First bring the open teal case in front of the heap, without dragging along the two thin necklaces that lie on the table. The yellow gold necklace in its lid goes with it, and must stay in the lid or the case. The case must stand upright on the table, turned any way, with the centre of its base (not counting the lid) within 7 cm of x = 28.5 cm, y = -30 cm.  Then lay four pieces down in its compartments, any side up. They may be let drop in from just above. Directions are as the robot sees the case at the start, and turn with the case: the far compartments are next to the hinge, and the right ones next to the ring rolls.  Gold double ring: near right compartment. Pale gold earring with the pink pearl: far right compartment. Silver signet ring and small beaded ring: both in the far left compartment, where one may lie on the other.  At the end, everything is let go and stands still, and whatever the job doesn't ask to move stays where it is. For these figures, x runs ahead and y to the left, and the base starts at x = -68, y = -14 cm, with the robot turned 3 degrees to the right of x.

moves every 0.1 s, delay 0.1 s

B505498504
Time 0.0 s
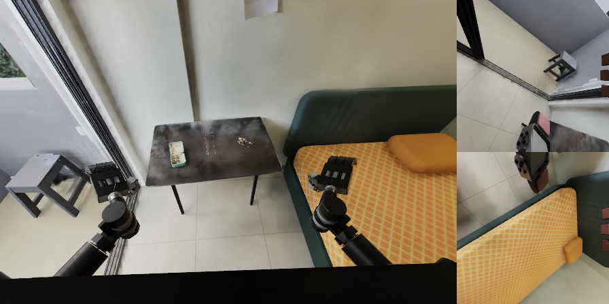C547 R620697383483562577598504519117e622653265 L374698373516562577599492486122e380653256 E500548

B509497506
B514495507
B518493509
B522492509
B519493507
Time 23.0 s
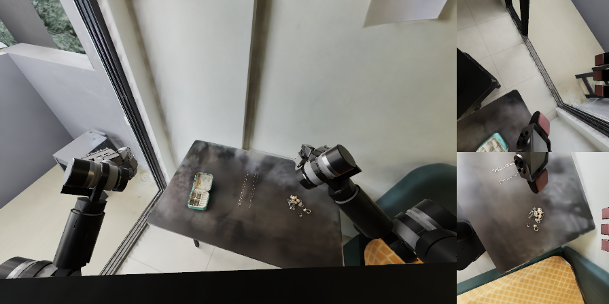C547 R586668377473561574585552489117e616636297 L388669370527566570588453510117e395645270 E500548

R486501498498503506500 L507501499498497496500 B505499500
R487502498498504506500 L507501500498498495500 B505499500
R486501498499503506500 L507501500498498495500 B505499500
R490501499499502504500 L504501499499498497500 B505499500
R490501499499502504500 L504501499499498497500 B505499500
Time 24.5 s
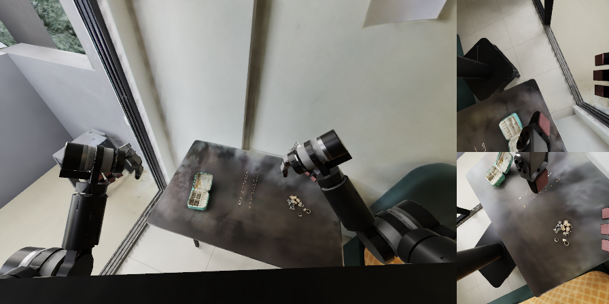C547 R567669373467559574563572471117e601634297 L398671370535565567572435526117e402640277 E500548

R491501498499502504500 L504501500499498497500 B505499500
R491501498499502504500 L504501500499498497500 B505499500
R488502498498503505500 L506501499498498496500 B505499500
R486502498498504506500 L507501499498498495500 B505499500
R485501498499504506500 L506501499498498495500 B505499500
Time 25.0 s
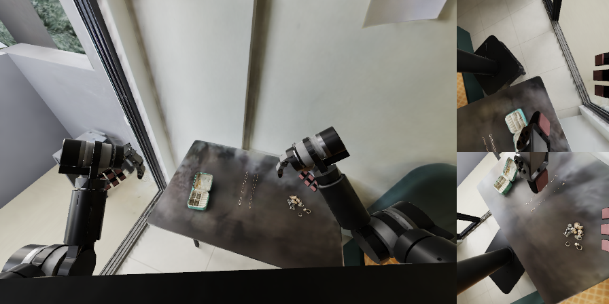C547 R561670372466558574554577465117e597633297 L401671369537564567566431530117e403638279 E500548

R486501498499503506500 L506502499497497496500 B505499500
R491501498499501504500 L504501500498498497500 B505499500
R491501498499502504500e491501496 L505501500499499497500 B505499500
R487502498498503505500e488500496 L506502499498498496500 B505499500
R485502497498503506500 L507501499498498495500 B505499500
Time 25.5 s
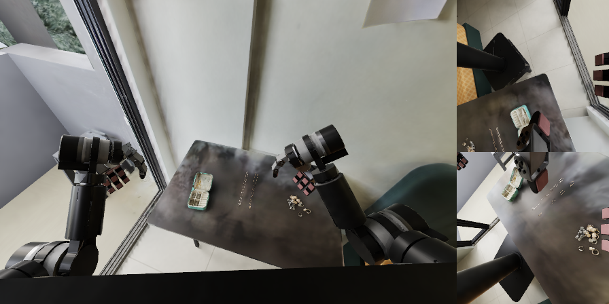C547 R555670370464556575545580461117e593633296 L404672369539564566559427535117e405637281 E500548

R486501498499503506500 L506501500498498495500 B505499500
R486502498499504506500 L506502500498497495500 B505499500
R491502498499502504500 L504501500499498497500 B505499500
R491501498498502504500 L504501499498499497500 B505499500
R488501498498503506500 L506501499498498496500 B505499500
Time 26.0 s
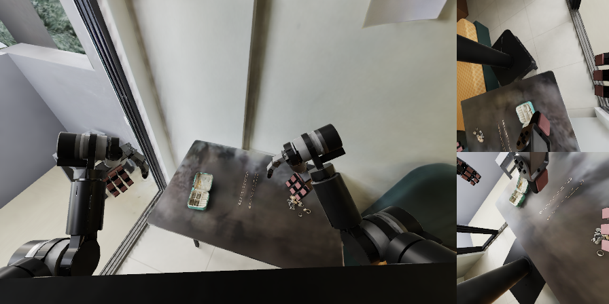C547 R548671369463555575535583456117e589632294 L406673369542563566551424540117e406635283 E500548

R485501498499503506500 L507501499498497495500 B505499500
R486502498499503506500 L507502499498498495500 B505499500
R486502497498503506500 L506502500498498496500 B505499500
R491501498499502504500 L504501500498498497500 B505499500
R490501498499502504500 L504500499498498497500 B505499500
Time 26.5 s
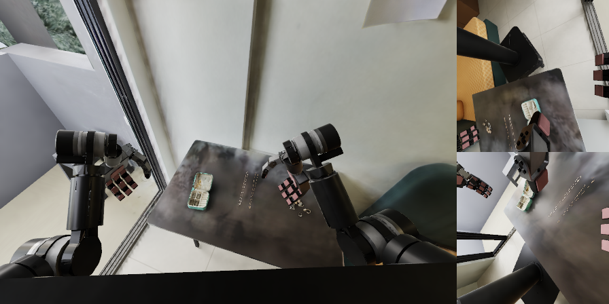C547 R542671368462553576523585452117e586632293 L410673369544561566543422544117e407633285 E500548

R488502498499503505500e500499502 L506501499498498496500 B505499500
R486502498498503506500e501499502 L507502500498498495500 B505499500
R487502498498503506500 L507502499498498495500 B505499500
R486501498499503506500 L506501499498498495500 B505499500
R491501498499502504500 L504501500499498497500 B505499500
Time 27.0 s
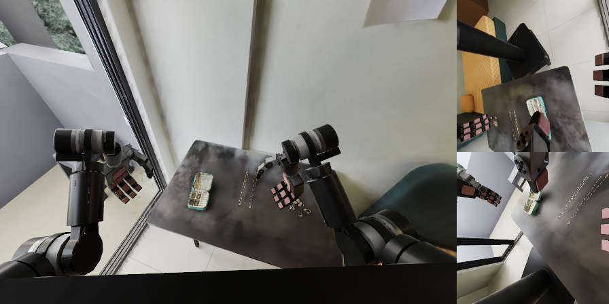C547 R535672367461551576512585449117e585632293 L413674368546560565535420549117e407632286 E500548

R491501498499502504500 L504501500499498497500 B505499500
R488502498499503505500 L506502499498498496500 B505499500
R486502497498504506500e500500500 L507502499498498495500 B505499500
R486502497498503506500e502500501 L507501499498498495500 B505499500
R487502498499503506500 L506501499497498495500 B505499500
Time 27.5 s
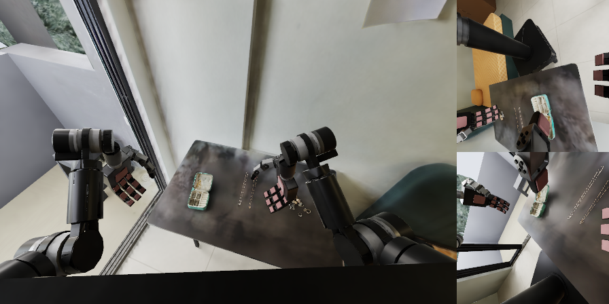C547 R529672365460550577500584446117e583632292 L416675368548558566527419552117e408631287 E500548

R491501499499502504500 L504501500498498497500 B505499500
R491501498499502504500 L504501500499498497500 B505499500
R488501498499503505500 L506502499498498496500 B505499500
R486502497498503506500 L506502499498498495500 B505499500
R486502497498503506500e502501500 L506501499498498495500 B505499500
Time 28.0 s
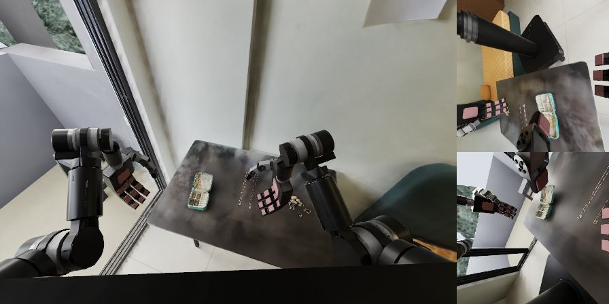C547 R523673364460548578490583444117e582632290 L419675368550556566518419556117e408630288 E500548

R486502497498503506500e503502500 L506501499498498496500 B505499500
R492501499499502503500 L504501499498498497500 B505499500
R491501499499502504500 L505501499498498497500 B505499500
R488502498499503506500 L506502500498498496500 B505499500
R486502497499503506500 L507502500498498495500 B505499500
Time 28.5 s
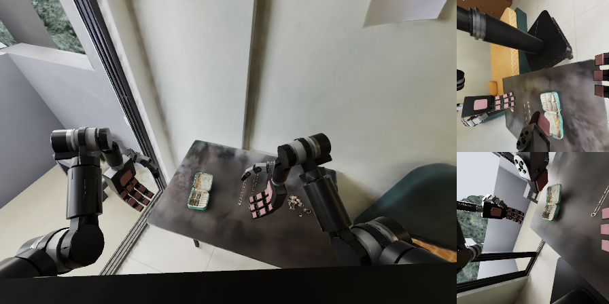C547 R517673363459546579479579443117e581633289 L422676367552555566510420559117e408629289 E500548

R486502497498503506500e501502499 L506501499498498495500 B505499500
R486502497498504506500e503502500 L506501499498498495500 B505499500
R493502499499502503500 L504501499499498497500 B505499500
R491501498499501504500 L504502499498498497500 B505499500
R488501498499503506500 L506502499498498496500 B505499500
